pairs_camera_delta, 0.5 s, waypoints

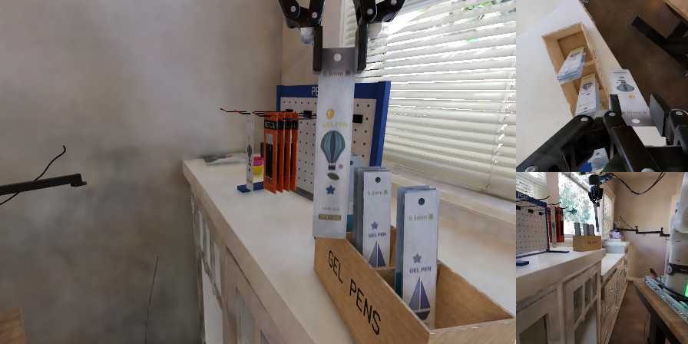R 73 -102 253, 0 99 13, -98 -2 17, 33. Camera 272, 0 -96 -27

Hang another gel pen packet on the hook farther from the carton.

position x=-42 y=+1 z=+56 rotation rx=+0.2 ry=+10.3 rz=+1.3 grip=-14
